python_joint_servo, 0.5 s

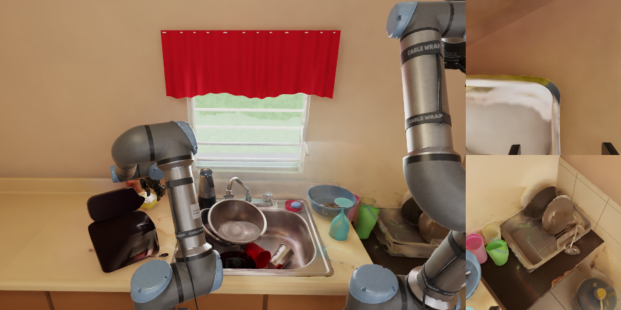R joints -95 -71 -57 -113 71 30, 289 -558 712, 43 -37 -82, -65 -76 0, 87. L joints -64 -120 -96 -41 90 50, 676 494 70, 20 10 -97, -39 -90 -18, 60. Camera -640 66 875, 92 2 -40, 2 -100 0
right.servo_j([-1.661, -1.235, -0.991, -1.972, 1.236, 0.517])
right.gripper.move(0.087)
left.servo_j([-1.115, -2.092, -1.674, -0.719, 1.578, 0.873])
left.gripper.move(0.060)

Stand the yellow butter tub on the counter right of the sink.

left.servo_j([-1.125, -2.126, -1.659, -0.698, 1.588, 0.865])
left.gripper.move(0.049)
